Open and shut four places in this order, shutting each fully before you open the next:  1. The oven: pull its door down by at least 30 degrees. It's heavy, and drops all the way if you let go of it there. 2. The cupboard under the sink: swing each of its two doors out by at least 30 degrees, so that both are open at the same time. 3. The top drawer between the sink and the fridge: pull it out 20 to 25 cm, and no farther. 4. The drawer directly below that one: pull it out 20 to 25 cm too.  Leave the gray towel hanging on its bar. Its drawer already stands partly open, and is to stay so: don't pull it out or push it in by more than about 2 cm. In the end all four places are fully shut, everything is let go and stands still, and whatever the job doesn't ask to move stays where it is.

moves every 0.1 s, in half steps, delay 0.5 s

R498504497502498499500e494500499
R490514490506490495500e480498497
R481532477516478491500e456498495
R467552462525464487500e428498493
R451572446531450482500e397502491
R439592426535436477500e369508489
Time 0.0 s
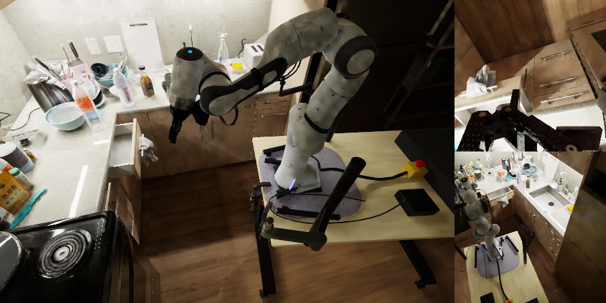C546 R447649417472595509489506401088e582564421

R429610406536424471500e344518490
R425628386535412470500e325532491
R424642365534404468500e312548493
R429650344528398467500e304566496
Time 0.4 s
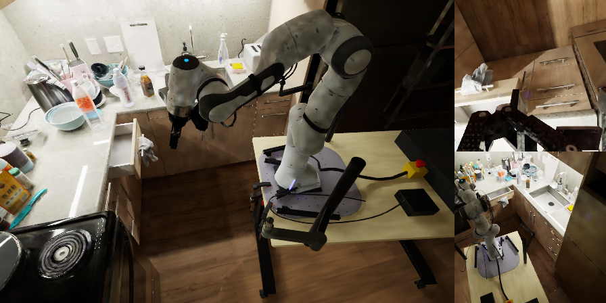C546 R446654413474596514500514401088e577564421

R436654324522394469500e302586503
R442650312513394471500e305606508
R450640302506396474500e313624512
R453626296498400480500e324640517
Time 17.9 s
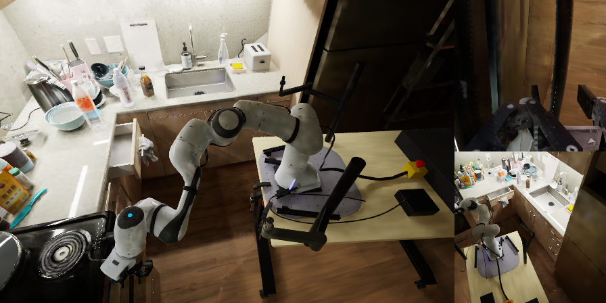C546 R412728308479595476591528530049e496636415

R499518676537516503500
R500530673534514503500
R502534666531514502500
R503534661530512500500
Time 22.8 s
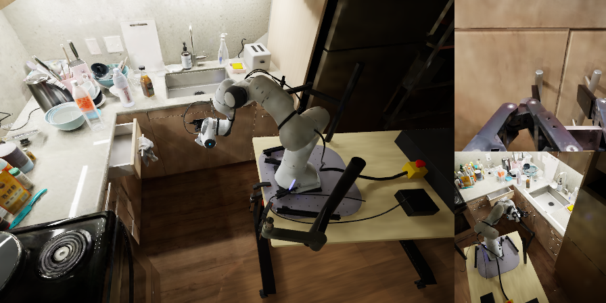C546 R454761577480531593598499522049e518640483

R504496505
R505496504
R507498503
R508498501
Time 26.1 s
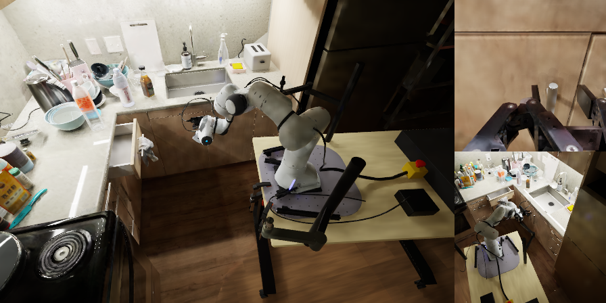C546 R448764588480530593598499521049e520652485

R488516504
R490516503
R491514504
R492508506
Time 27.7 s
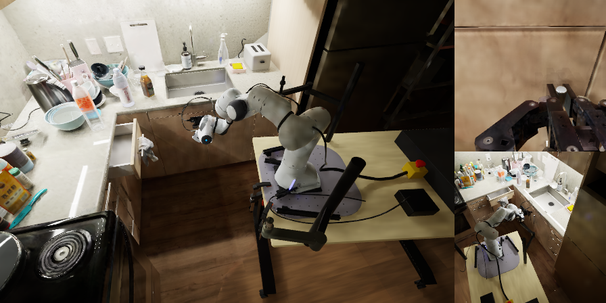C546 R446767592478531593597500523013e522659485

R520480340504524499490
R508488324506526498490
R496494318508526497490
R476498324509526499490
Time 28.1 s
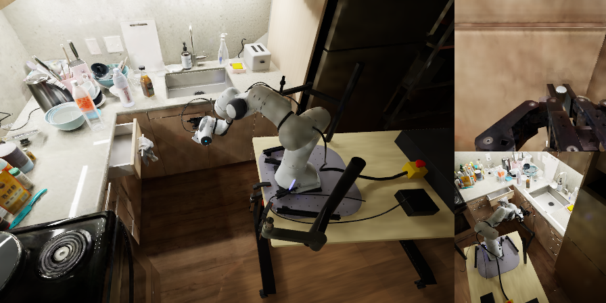C546 R446767588480531593598500521014e520657484

R459502335507526500490
R456502354507524500490
R454500372504520499490
R462496407504512499490
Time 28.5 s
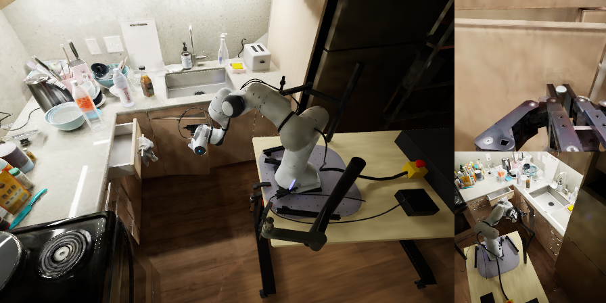C546 R447767569491528596600499509013e514651479

R473492433503506498490
R485492462503502498531
R496490481503502498531
R506478471503502498530
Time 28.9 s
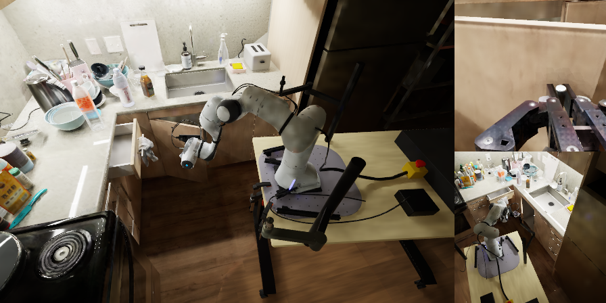C546 R442767546504525597600500496014e507651469

R517468455503502498521
R529464432505498496512
R544458414508494497500
R593482427502490499500
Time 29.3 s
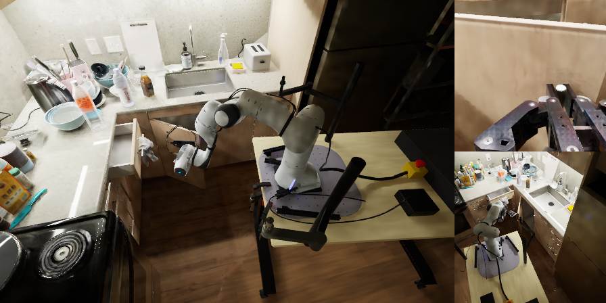C546 R437767535506524597600501493019e504654464

R640506448496486498500
R667510512496484498500
R676506565497480500500
R654490620496478501500
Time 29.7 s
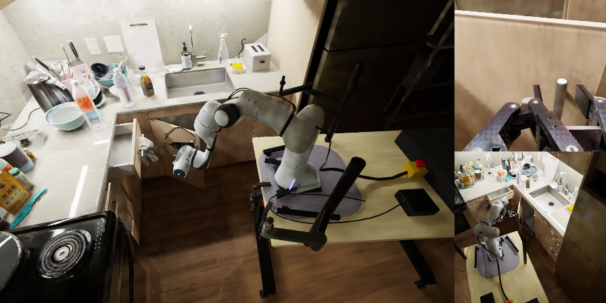C546 R436767530505525597600500495045e503652463

R633474648491478501500
R591460673491480501500
R558452685490482503500
R529454689491482501500
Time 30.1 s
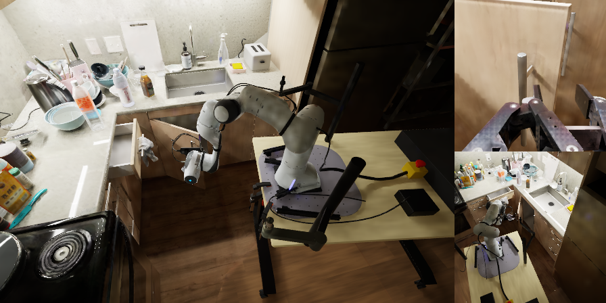C546 R450771525498526597600499502045e504646464

R509464689493480500500
R492474676496482501500
R482486662496484501500
R479502631496492501500e523566525
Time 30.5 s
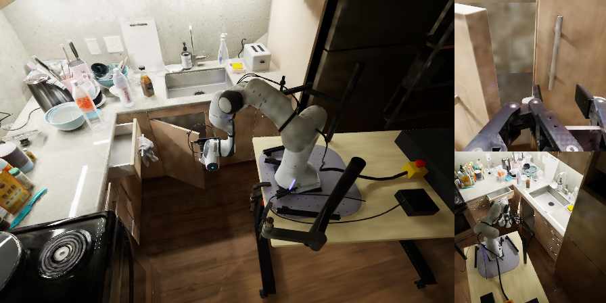C546 R468772550487528595599498514045e512640476

R482514607496498501500e516578515
R484516566
R490514537
R497510517500504503485
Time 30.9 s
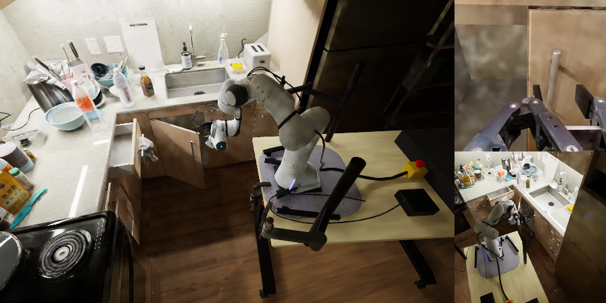C546 R470766579478532592597498524045e520639485

R503506508498504501485
R506502505498504501488
R508500504
R508498504
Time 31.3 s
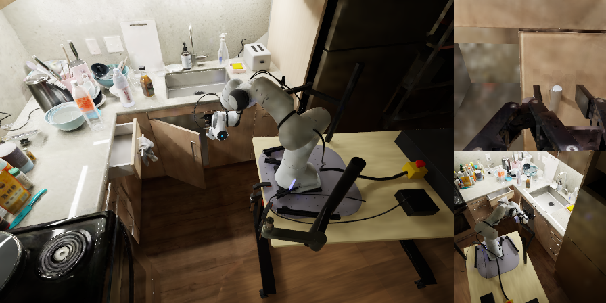C546 R468766595475534591596499527045e524645489

R510500503
R510500503
R507500503
hold
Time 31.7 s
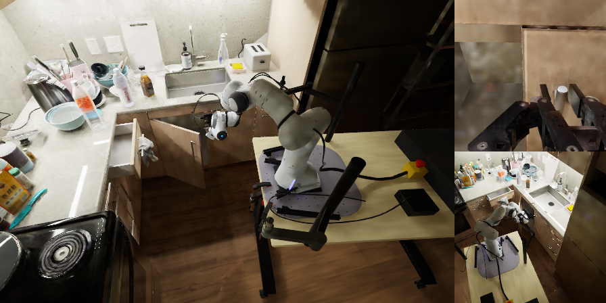C546 R467767596475534590596499527029e524648489

hold
hold
R499498498502500499471
R500498497502500499471
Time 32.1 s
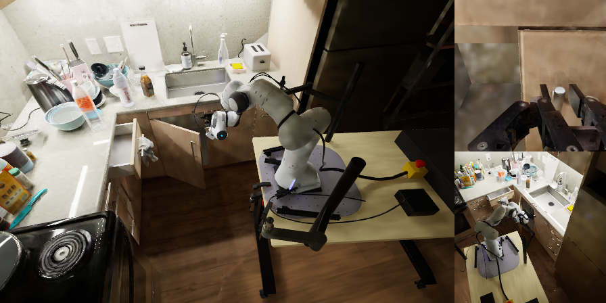C546 R468767597476534591597500526029e524648489

R499498496500500500474
R502496496500500500485
R514486478500502500488e481468484
R521474458500504500488e475440476
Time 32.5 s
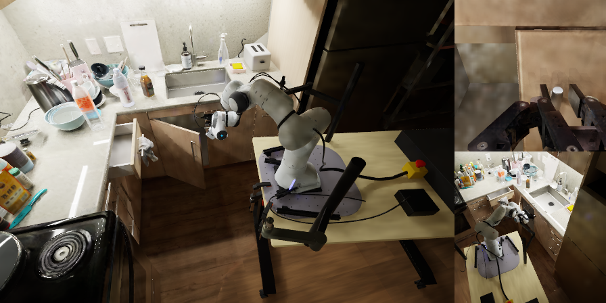C546 R468767597476535591597500525028e524648489

R539470425496506501488
R552468398493508500490
R572466371491508501490
R586464353490510500490
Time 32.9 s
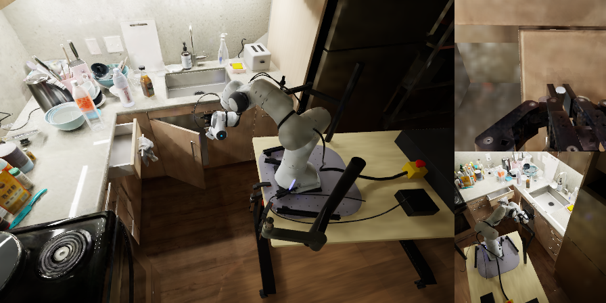C546 R468767596476535591597500525013e524648488

R600464345490508500490
R610464341488506501490
R618464350490506503490
R624466361490506503490
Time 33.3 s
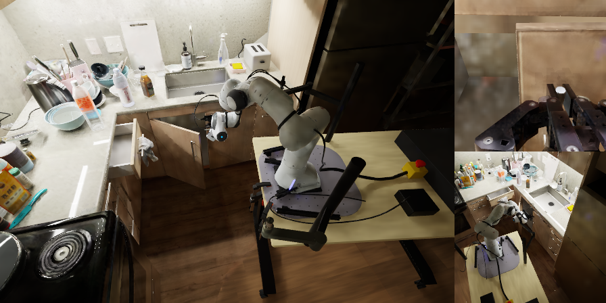C546 R471767589478538590597499524013e521642486

R616468384491506504490
R604472405494504505490
R577478436496504505490
R553484461498502504490
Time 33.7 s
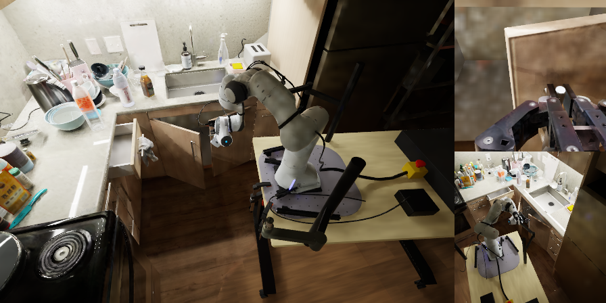C546 R482767569482545587598498521013e519629482

R531482478501500504514
R518482487502500506514e498482487
R511482492503500508514e496486488
R504480492503498508505
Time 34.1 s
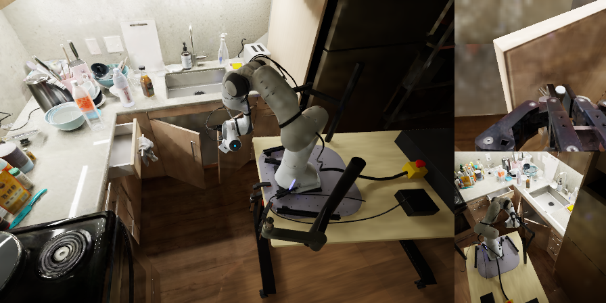C546 R497768553486552584598498518013e520620479

R497480492505496506500
R494480492505496506500
R494480492505496506500
R495480494504496505500
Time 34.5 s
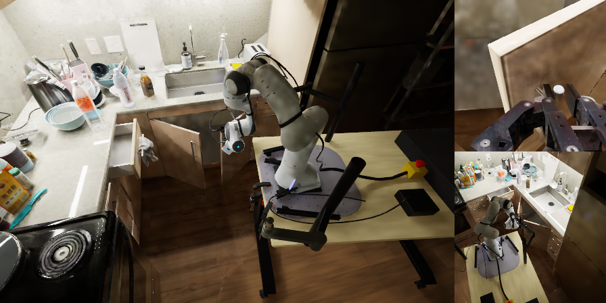C546 R502768550488553584599497516022e520618478

R496484495
R499488498
R500492500
R501498502
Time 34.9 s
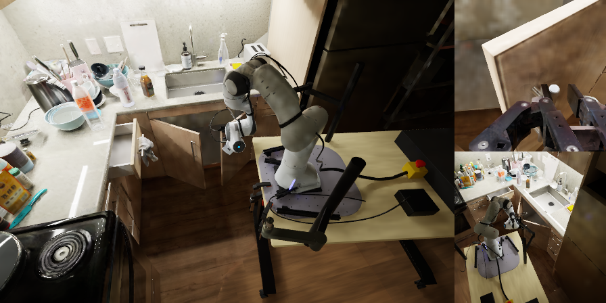C546 R503768550488553584599498515027e520617478

hold
R500504503
R500504503
R500504503
